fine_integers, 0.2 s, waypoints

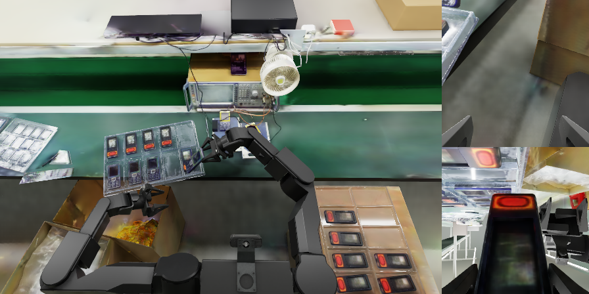R 487 164 900, -23 85 -48, -97 -26 0, 53. L 326 326 808, 32 -82 -48, -91 -40 7, 67. Camera -123 48 1860, 56 3 -83, 2 -100 -3
48685,16416,89955,-18012,13769,10711,5348,32612,32576,80811,19312,-12072,10899,6736

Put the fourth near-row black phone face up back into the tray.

48680,16423,89960,-18016,13761,10717,4210,35519,31686,82631,18390,-11935,11659,6796
